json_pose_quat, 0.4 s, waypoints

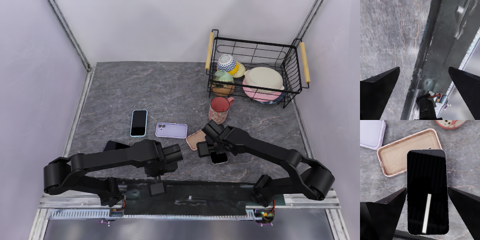R 194 -131 64, 30 9 -95, 19 -98 -4, 67. L 63 118 106, -1 1 -100, -97 -22 0, 85. Camera -165 3 949, 49 2 -87, 1 -100 -2
{"right": {"position": [0.194, -0.131, 0.064], "rotation": [0.034, -0.983, -0.092, -0.157], "gripper": 0.067}, "left": {"position": [0.063, 0.118, 0.106], "rotation": [0.002, -0.782, 0.623, 0.006], "gripper": 0.085}}

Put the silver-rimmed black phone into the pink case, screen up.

{"right": {"position": [0.225, -0.080, 0.063], "rotation": [-0.056, -0.942, 0.301, -0.138], "gripper": 0.060}, "left": {"rotation": [0.001, -0.782, 0.623, 0.006], "gripper": 0.086}}
